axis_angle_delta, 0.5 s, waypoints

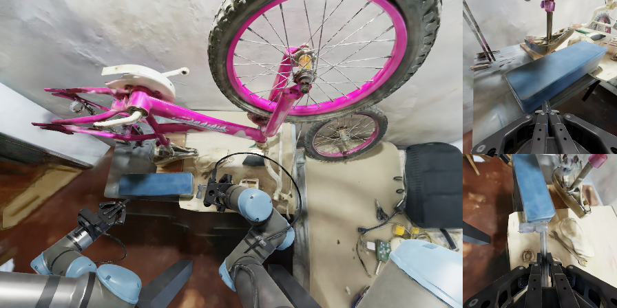R 440 45 120, 22 42 -88, 97 -17 17, 13. L 384 423 39, 69 -43 -57, -53 -85 0, 0. Camera 348 -30 923, 28 3 -96, 4 -100 -2

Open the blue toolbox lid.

right position: 0.0 0.0 -0.1; gripper: 0.0
left position: 0.9 0.0 -1.9; rotation: -0.26 -0.55 -0.79 0.1; gripper: 0.0
